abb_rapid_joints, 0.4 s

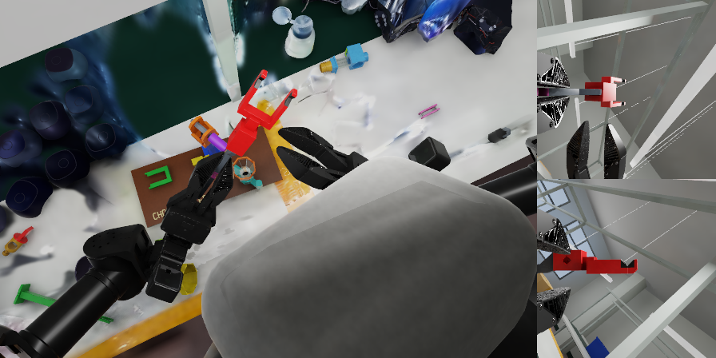R joints -36 -60 110 -122 -51 -70 -6, 288 -43 360, 62 67 41, 75 -36 -55, 38. L joints -23 54 -73 -95 -16 -62 47, 304 52 323, 42 -70 58, -62 -69 -38, 8. Camera 145 34 873, 19 -7 -98, -34 -94 0
T_ROB_R: MoveAbsJ [-35.8,-59.9,109.7,-121.9,-51.3,-70.4,-5.8], vmax, fine, tool0;
T_ROB_R: g_MoveTo 38.5;
T_ROB_L: MoveAbsJ [-22.9,53.8,-73.2,-94.6,-15.8,-61.7,46.9], vmax, fine, tool0;
T_ROB_L: g_MoveTo 7.8;

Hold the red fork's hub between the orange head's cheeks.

T_ROB_R: g_MoveTo 38.8;
T_ROB_L: MoveAbsJ [-4.4,60.0,-54.4,-94.3,-21.6,-72.6,46.5], vmax, fine, tool0;
T_ROB_L: g_MoveTo 0.0;
